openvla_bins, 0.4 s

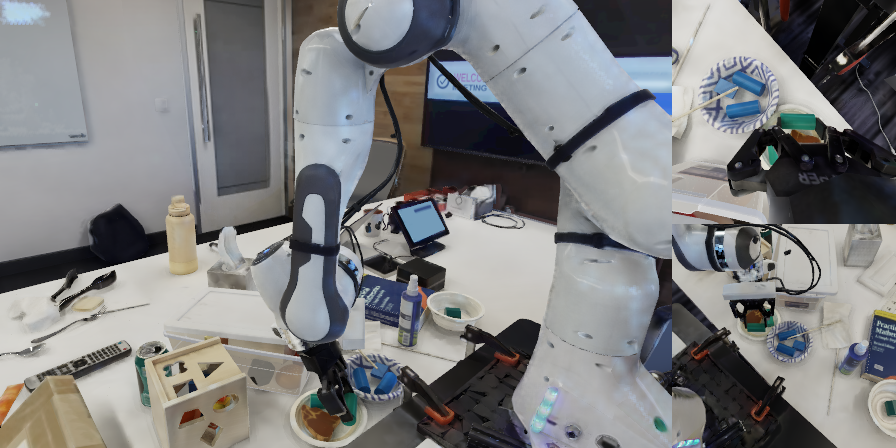R 22 345 782, 40 87 29, -6 34 -94, 60. Camera 632, 3 -94 -33

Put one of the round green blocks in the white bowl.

160 100 142 141 153 157 60
